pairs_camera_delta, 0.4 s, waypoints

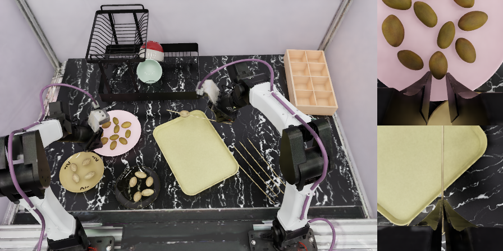R 101 -22 985, -55 30 78, 27 -82 50, 2. L -329 62 1059, 52 7 85, 62 66 -43, 20. Camera 956, -1 -53 -85

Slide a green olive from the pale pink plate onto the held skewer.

R: position x=+0 y=-1 z=+1 rotation rx=-0.2 ry=+0.2 rz=+0.5 grip=-2 | L: position x=+29 y=-62 z=-29 rotation rx=+15.9 ry=-1.5 rz=+13.6 grip=-2
